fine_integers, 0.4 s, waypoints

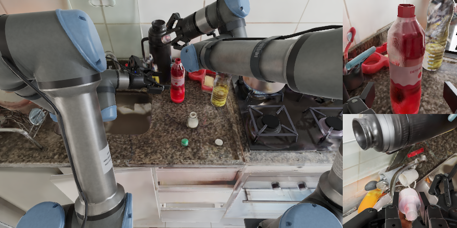R 640 34 313, 39 71 -59, -56 -33 -76, 28. L 600 41 142, 38 -86 -34, -91 -41 0, 87. Camera -114 1 758, 65 1 -76, 1 -100 -1
64049,3394,31305,-20122,8977,-989,2798,60021,4121,14178,18132,-11781,12660,8702

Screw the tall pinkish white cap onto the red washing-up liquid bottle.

65694,4169,28230,-22704,10916,-521,3,60022,4123,14188,18127,-11767,12682,8748
